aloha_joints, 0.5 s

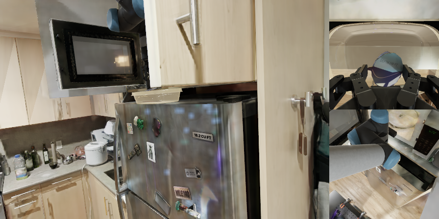R joints -185 -51 90 -131 -90 -5, 687 73 -3, 3 0 -100, 0 -100 0, 62. Camera 228 -558 -29, 62 78 -10, 77 -63 -8
[-3.231, -0.884, 1.578, -2.294, -1.566, -0.089, 0.73]

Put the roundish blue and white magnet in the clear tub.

[-3.223, -0.766, 1.448, -2.138, -1.580, -0.080, 0.98]
